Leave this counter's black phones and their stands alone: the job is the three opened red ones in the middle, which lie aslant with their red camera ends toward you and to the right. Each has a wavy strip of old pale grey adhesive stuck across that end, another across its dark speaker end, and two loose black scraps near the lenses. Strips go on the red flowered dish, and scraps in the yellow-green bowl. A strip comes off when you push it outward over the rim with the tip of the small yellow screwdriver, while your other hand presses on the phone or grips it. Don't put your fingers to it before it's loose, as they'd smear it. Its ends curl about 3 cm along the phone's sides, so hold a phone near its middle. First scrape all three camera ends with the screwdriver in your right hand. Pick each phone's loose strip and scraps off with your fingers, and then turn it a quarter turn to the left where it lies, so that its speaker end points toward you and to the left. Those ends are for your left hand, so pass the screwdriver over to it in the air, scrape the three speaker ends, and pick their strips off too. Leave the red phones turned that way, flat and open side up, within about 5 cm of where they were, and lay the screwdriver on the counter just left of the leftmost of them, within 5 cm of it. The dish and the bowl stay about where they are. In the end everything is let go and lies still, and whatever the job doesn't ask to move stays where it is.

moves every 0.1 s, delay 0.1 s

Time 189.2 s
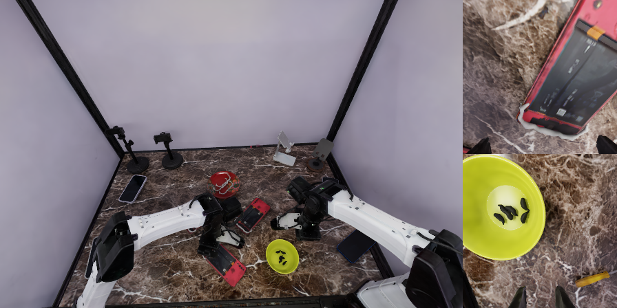C546 R550681323490599494513507599025 L475696320494600495469494405093

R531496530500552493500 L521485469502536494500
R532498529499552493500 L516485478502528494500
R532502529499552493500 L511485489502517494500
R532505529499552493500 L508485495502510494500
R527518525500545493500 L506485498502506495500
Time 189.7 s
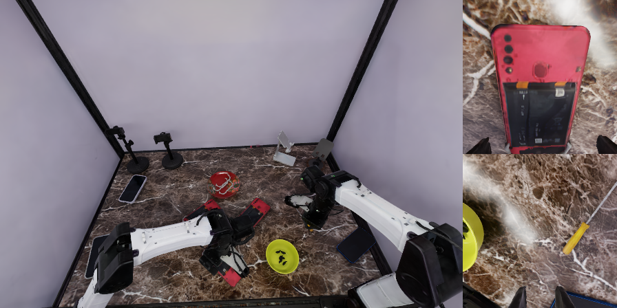C546 R563682334493600496573508568025 L481695310493600497435493424093

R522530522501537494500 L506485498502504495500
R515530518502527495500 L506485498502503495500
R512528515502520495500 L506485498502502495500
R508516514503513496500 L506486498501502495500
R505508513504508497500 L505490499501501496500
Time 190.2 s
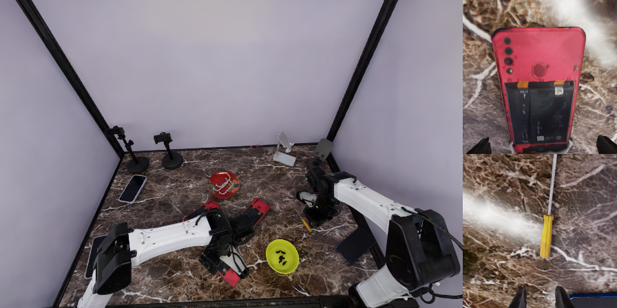C546 R569691337496600495591506541025 L482693309496600498433496426093

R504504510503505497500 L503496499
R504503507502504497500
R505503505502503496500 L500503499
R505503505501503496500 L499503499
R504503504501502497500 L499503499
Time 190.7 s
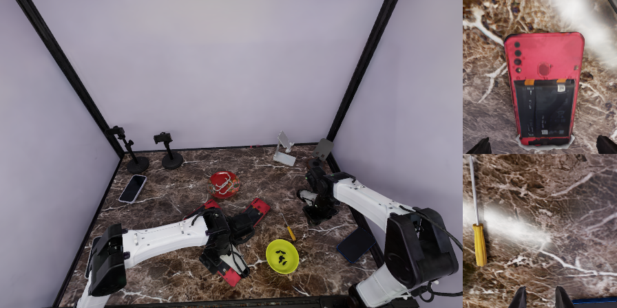C546 R569691339496600497592505539025 L483691309499600499433499426093

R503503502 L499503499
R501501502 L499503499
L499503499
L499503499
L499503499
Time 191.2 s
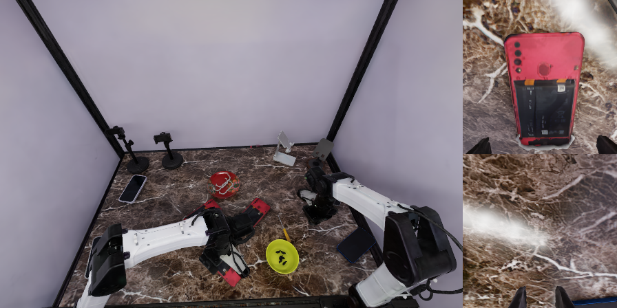C546 R570692340499600498593502537025 L483691309498600499433498426093

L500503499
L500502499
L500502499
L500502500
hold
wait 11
